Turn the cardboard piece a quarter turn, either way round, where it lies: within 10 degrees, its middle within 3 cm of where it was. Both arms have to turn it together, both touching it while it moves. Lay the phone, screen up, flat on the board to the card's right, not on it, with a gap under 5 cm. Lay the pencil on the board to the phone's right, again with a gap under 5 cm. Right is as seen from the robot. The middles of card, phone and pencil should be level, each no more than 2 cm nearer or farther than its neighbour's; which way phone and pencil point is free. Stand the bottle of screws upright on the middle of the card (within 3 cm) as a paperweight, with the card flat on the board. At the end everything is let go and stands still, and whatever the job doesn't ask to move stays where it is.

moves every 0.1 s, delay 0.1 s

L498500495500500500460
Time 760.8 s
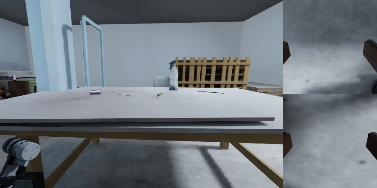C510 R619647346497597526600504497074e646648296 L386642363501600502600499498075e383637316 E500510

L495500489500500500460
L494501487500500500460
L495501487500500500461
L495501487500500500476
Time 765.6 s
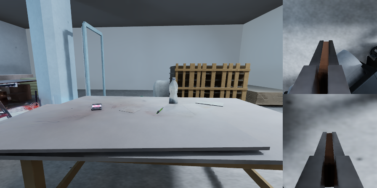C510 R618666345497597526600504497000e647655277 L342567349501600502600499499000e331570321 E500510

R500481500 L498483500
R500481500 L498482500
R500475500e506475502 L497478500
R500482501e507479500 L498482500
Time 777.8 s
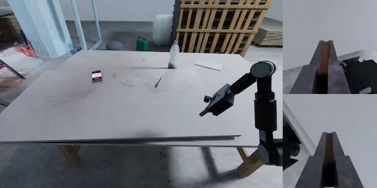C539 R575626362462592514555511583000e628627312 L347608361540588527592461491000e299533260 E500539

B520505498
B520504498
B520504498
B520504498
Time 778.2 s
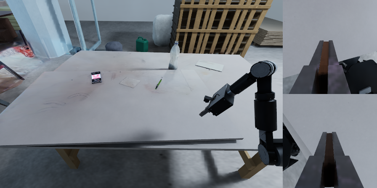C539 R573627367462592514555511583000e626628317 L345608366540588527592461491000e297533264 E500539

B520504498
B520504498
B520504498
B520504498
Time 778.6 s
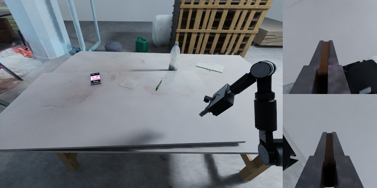C539 R575627365462592514556511582000e627628315 L347609366540588527592461490000e297533264 E500539

B520504498
B520504498
B520504498
B520504498
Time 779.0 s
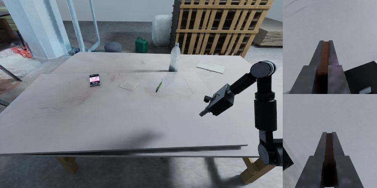C540 R573627364462592513555511583000e626628315 L345608361540588527592461491000e297533260 E500539

B520504498
B520504498
B521504498
B521504498
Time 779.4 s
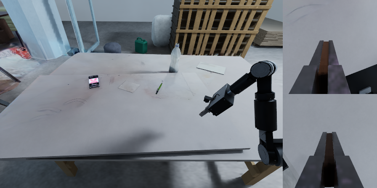C540 R579629369462592514555511583000e631630319 L351610368540588527592461491000e302535267 E500539

B521504499
B520505499
B520505498
B520505498
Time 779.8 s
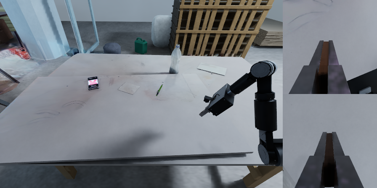C539 R574627364462592514555511583000e627628315 L346608363540588527592461491000e298533261 E500539

B520504498
B520504498
B520504498
B520504498
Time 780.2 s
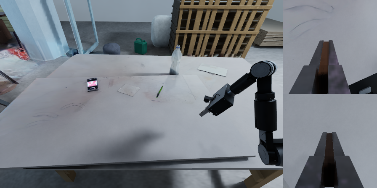C539 R575624364462592514556511582000e627625314 L347605364540588527592461490000e297530263 E500539

B520504498
B520504498
B520504498
B520504498
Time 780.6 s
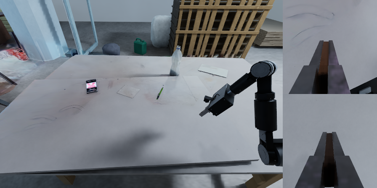C539 R574627365462592514555511583000e627628316 L346609364540588527592461491000e298534263 E500539

B520504498
B520504498
B520504498
B520504498
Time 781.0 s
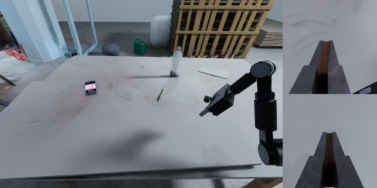C539 R574628361462592514555511583000e627629311 L346609360540588527592461491000e298534258 E500539

B520504498
B520504498
B520505499
B520505499
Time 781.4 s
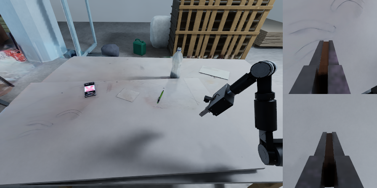C540 R575627365462592514556511582000e627628315 L347608365540588527592461490000e298533263 E500539

B520505498
B520504498
B520504498
B520504498
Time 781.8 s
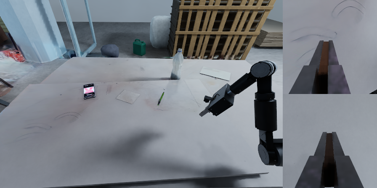C540 R581628366462592513553511584000e635629317 L353610359539588528592461493000e307534257 E500539

B520504498
B520504498
B520504498
B520504498
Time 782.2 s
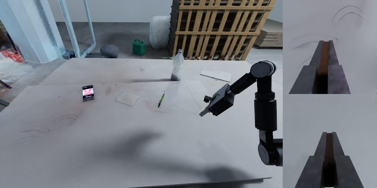C539 R573626365462592514555511583000e626627316 L345608364540588527592461491000e297532262 E500539

B520504498
B520504498
B520504498
B520504498
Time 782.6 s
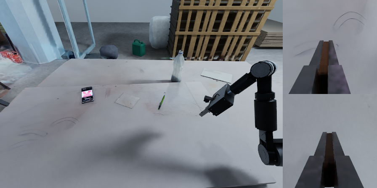C539 R573627363462592514556511582000e625628313 L345609366540588527592461489000e295533265 E500539

B520504498
B520504498
B520505498
B520505498
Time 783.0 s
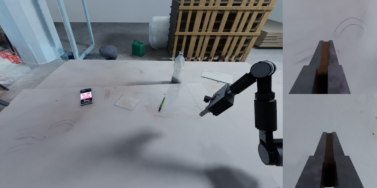C539 R574626364462592514555511583000e627627314 L346607364540588527592461490000e297532262 E500539

B520505498
B520504499
B520504498
B520504498
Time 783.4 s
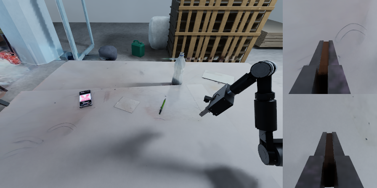C539 R576627367462592514556511582000e628628317 L348608367540588527592461490000e299533266 E500539

B520504498
B520504498
B520504498
B520504498
